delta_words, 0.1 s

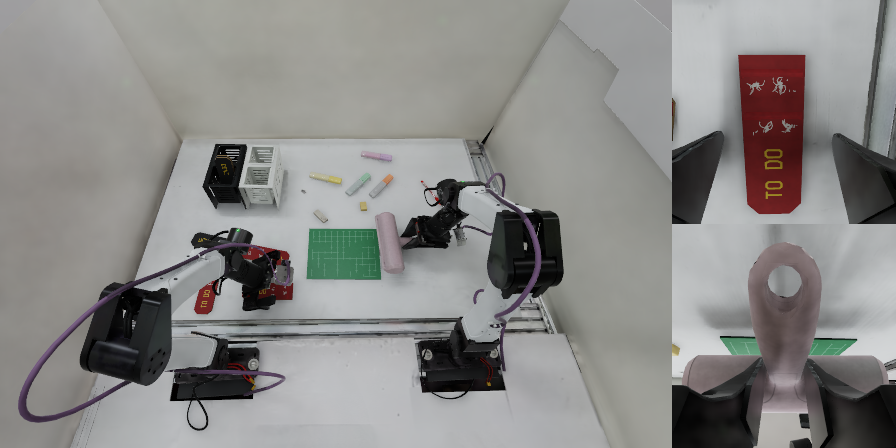R 214 795 426, -34 94 -3, 7 -1 -100, 29. L -183 830 288, 56 83 -2, 1 -3 -100, 88. Camera 852, 0 85 52, 100 0 0

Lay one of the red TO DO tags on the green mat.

R right 0 tipaway 0 close 29 L down 3 away 1 tipaway 1 ccw 1 open 1
